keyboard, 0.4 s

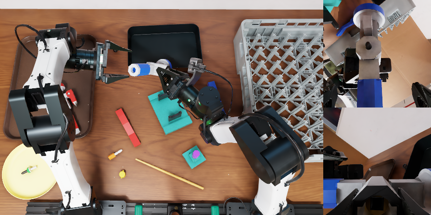R 1 739 381, -69 1 72, 47 77 44, 36. L -109 714 395, 94 32 8, 12 -58 81, 72. Camera 898, 0 94 34, 100 0 0

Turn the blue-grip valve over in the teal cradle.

R> x36 L> d11 f2 s3 j1
